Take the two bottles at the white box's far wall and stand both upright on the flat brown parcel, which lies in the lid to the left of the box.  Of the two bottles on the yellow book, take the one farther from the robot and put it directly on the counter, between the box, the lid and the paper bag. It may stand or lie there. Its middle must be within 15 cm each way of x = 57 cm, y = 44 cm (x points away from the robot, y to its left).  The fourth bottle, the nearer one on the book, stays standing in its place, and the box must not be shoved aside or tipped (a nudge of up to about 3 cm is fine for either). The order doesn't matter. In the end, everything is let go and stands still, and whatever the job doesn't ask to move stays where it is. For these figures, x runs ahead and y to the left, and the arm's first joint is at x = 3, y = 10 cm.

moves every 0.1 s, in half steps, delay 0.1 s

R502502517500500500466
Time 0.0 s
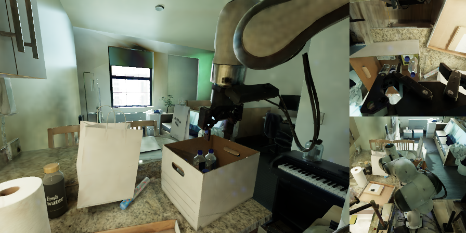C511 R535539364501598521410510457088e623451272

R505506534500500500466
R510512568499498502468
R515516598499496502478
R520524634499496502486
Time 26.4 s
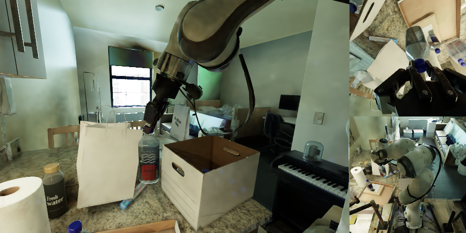C511 R476537358462592507483501401030e602438309

R399648421499462502490
R411658436499474502490
R420660445499484502490
R431654460499492502490
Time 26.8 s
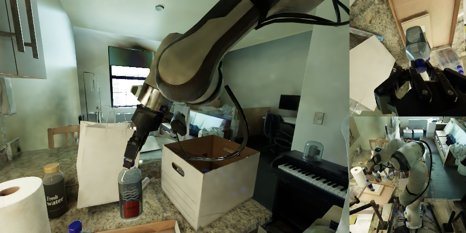C511 R466561345462592502498501400030e584441316

R438646468496494503490
R447630481
R452616489
R456598498
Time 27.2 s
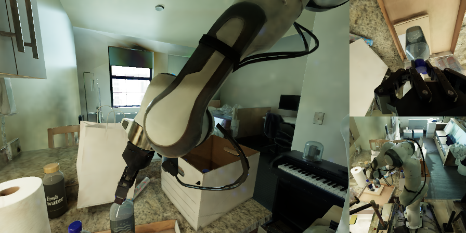C511 R463581341462593501499500400030e569446322

R462586503
R465566507
R467554508
R469534508
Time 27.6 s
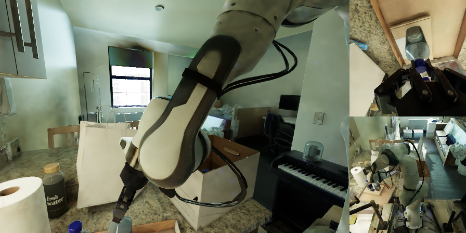C511 R462590341463593500500500400030e562450325

R469520507
R472510506
R475506505
R477506506
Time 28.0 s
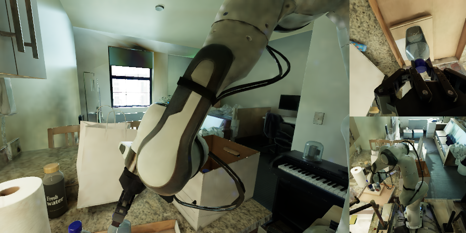C511 R461591341462593500500500400030e559452327

R477506506
R479508505
R485508503
R492506503
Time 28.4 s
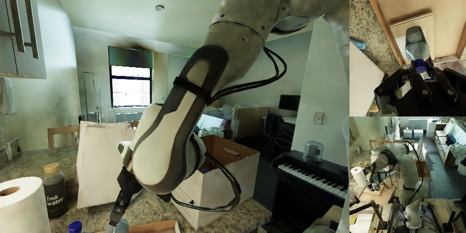C511 R459592342461592500500500400030e559453328

R497504501
hold
R504502497
R504502497
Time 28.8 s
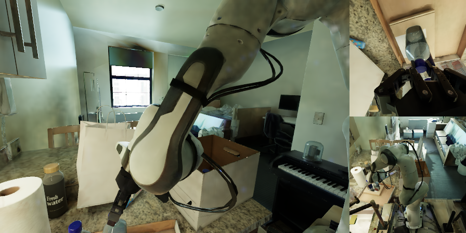C511 R458592342461592499500499400030e558454328

R504502497
R504502497
R504502497
R504502497
R504502497
R504502497
R504502497
R504502497
R504502497
R504502497
R503502499
R503502499
R503500499501500498524
R503500499501500498524
R503500499501500498524
R501496503500502500517
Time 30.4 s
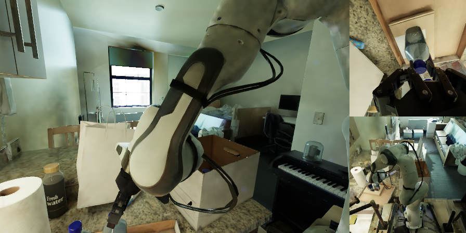C511 R459593341462592499501499400049e558454328

R498472508502502501509
R499452511
R501416512
R508384511500500500500
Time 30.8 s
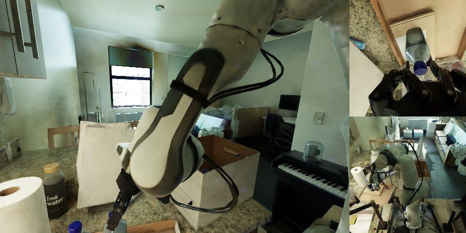C511 R458589343461592500500501400053e561451326

R524356524498494495500
R541340537499490493500
R567346566501484489500
R588360591502478488500
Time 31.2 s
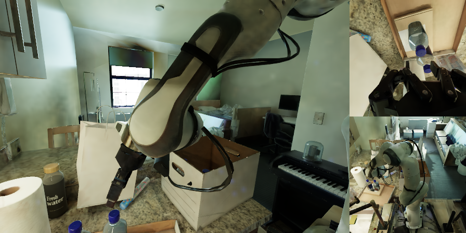C511 R459572347463593498504500400053e572445323

R610390613501474485500
R622416626502470483500
R624442634502468483500
R623460636503466481500
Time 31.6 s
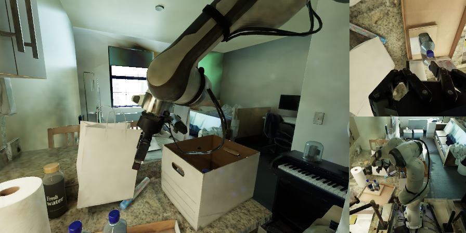C511 R475558366470595495516500401053e585440320

R618474638505466482500
R615482643505466482500
R614488645507466483500
R613488647507468483500
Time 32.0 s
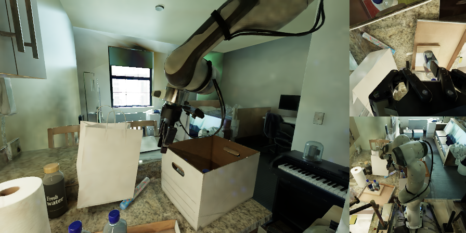C511 R495556389479597493533501406053e589440323

R605494640507472483500
R597500634504476484500
R580518616502482488500
R566536602501486489500
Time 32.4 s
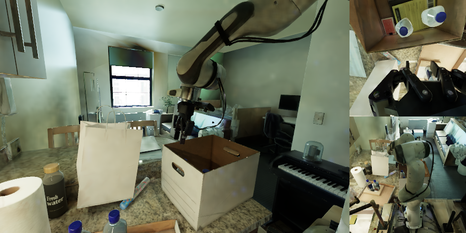C511 R510557407484598494542501409053e589441328

R549562579500490491500
R535580563502492492500
R516584547503494495500
R504582536502496496500
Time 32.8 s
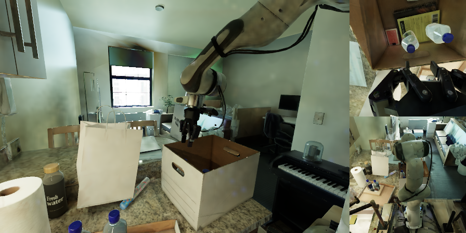C511 R515569414487599493544499410053e584443335

R498564526
R493548521
R491524518
R489506517
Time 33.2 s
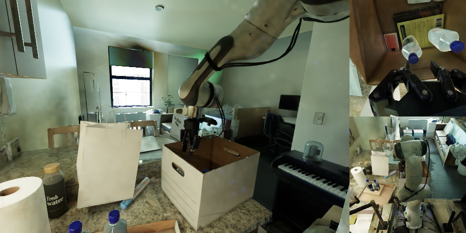C511 R516577415489599493544498410053e581445339

R489494517
R490490515
R490492515
R491492513
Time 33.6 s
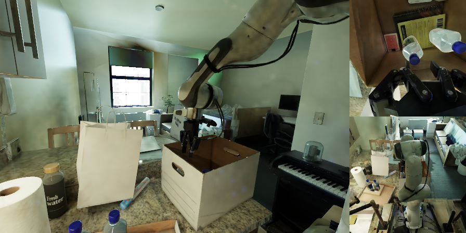C511 R515577415489599493545499410053e580446339

R494494511
R498498508
R500502504
hold
